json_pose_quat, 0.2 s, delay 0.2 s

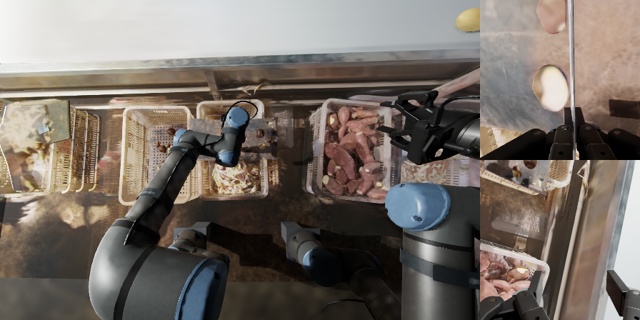R 480 -368 708, 52 26 -82, 79 23 57, 62. L 476 101 323, -12 25 -96, -3 -97 -25, 4. Camera 308 3 1171, 12 3 -99, 0 -100 -3
{"right": {"position": [0.480, -0.368, 0.708], "rotation": [0.140, 0.559, 0.771, 0.270], "gripper": 0.062}, "left": {"position": [0.476, 0.101, 0.323], "rotation": [0.127, -0.990, 0.008, 0.063], "gripper": 0.004}}

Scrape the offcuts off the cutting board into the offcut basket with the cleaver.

{"left": {"position": [0.475, 0.130, 0.324], "rotation": [0.128, -0.990, 0.009, 0.062], "gripper": 0.000}}
